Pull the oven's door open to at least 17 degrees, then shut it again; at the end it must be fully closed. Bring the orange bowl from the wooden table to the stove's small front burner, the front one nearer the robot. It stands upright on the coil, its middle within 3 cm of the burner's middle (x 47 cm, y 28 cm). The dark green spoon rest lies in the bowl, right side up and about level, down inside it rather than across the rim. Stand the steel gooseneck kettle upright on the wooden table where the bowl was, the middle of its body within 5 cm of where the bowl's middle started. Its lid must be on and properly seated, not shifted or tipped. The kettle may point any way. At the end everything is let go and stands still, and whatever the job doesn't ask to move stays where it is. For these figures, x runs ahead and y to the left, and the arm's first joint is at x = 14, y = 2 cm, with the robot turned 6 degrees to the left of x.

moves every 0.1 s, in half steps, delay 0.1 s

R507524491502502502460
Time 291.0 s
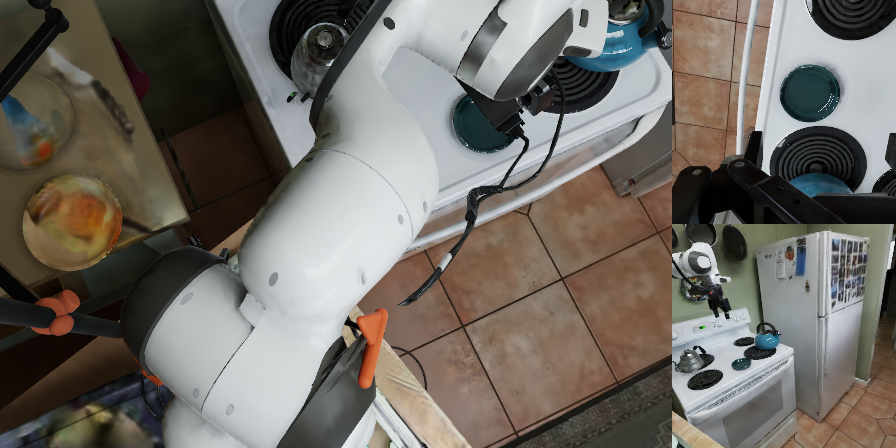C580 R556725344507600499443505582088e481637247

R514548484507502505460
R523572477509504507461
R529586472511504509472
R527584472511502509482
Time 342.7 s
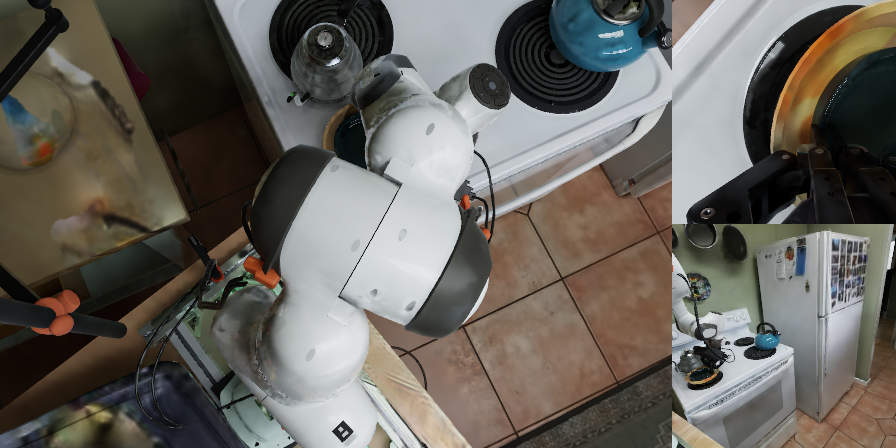C580 R526799340473596501410475535007e506646273

R493514493498502498514
R493514491498502498508
R493514491498502498508
R493512493
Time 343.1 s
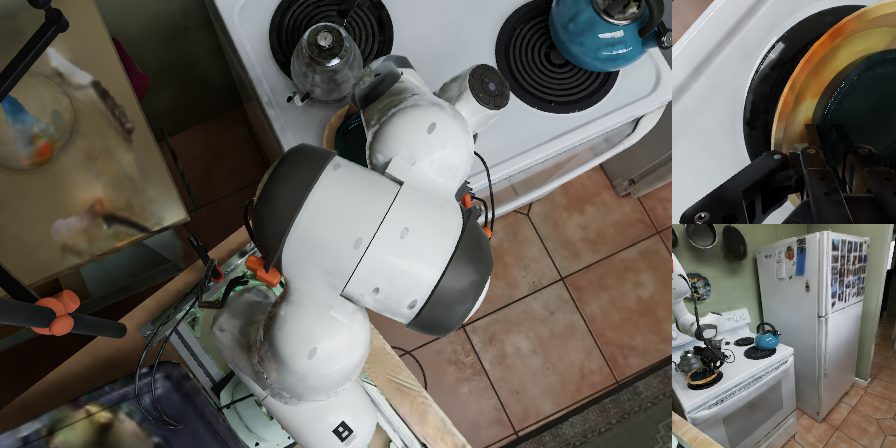C580 R525799340473596501410475535015e506646273

R493508493
R495506493
R495504493
R499500492
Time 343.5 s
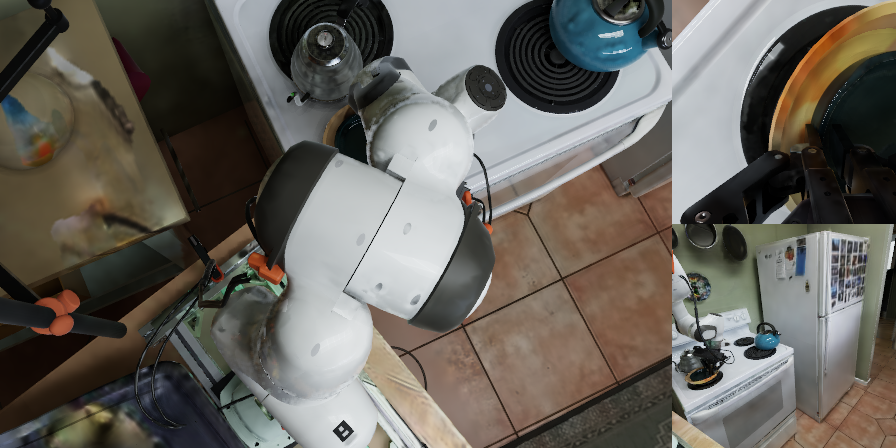C580 R525801340473596501410475535014e507647274

R501498494
R501498496
R502496498
R500496498
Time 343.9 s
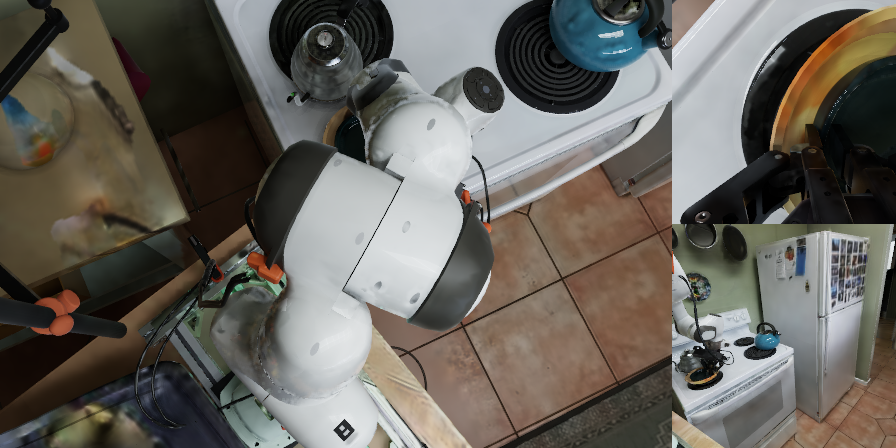C580 R524801339474597501410475536014e506647274

R500496500
R500496500
R500496500
R502496498
R502496498
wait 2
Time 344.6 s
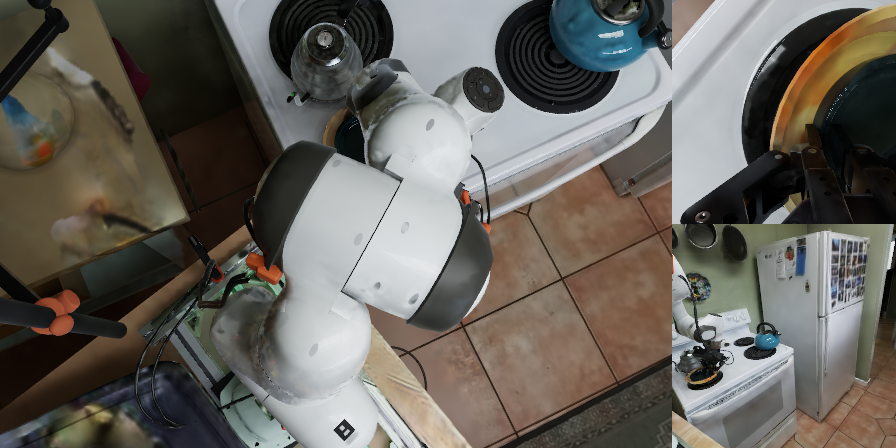C580 R525801340474597501410476536014e506647274

hold
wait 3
R504486499
R508470499
R514444498
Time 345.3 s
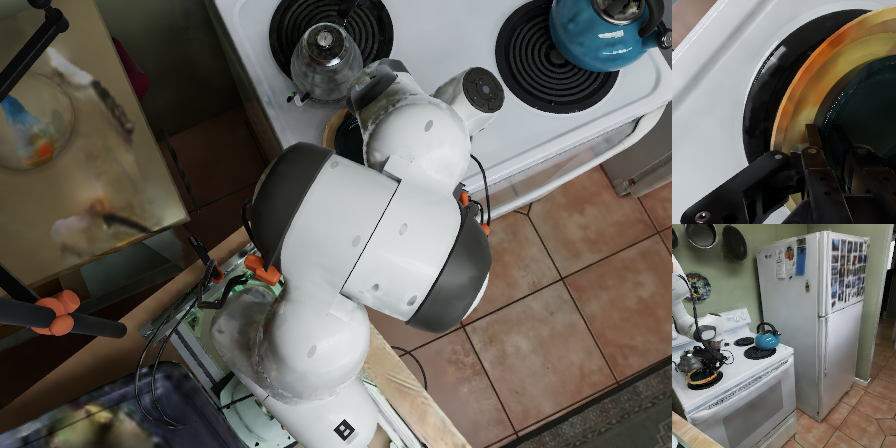C580 R525800339475597501410476536014e505646273

R518422496
R519394506498500500535
R518374514496500499535
R501372540493502495533
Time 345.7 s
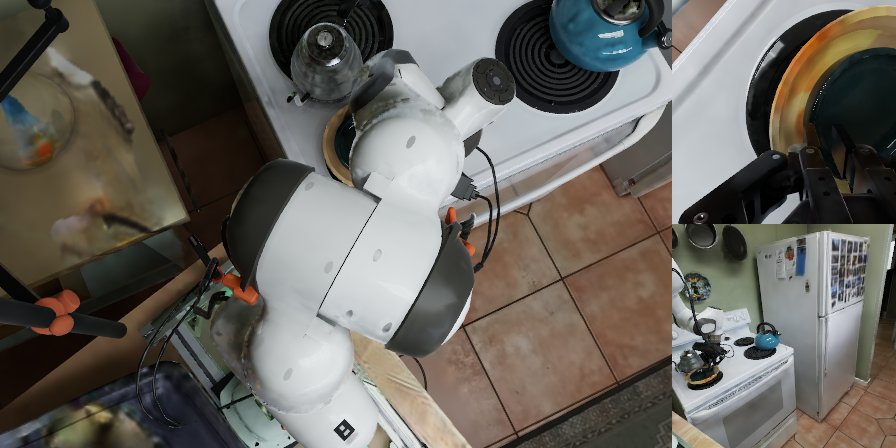C580 R527790340475597502410476536022e500643268

R486378560489502493523
R471404574489504491513
R462430582487504492500
R464452577487502494500
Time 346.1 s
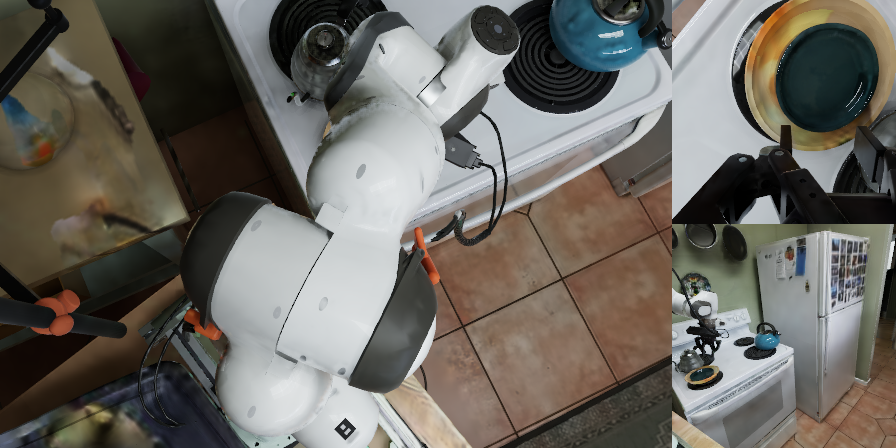C580 R525772348479598500410481539050e493640261

R466468581487502496500
R469478587487502496500
R472488590488504498500
R468500595488504498500
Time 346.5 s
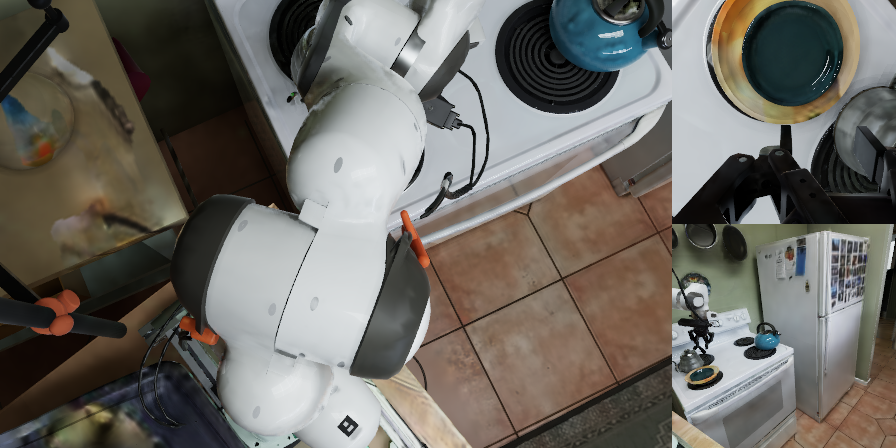C580 R519765357483599497410486541050e491640262

R467508599488504498500
R469514599488502498500
R467516601488502498500
R467520603488504498500
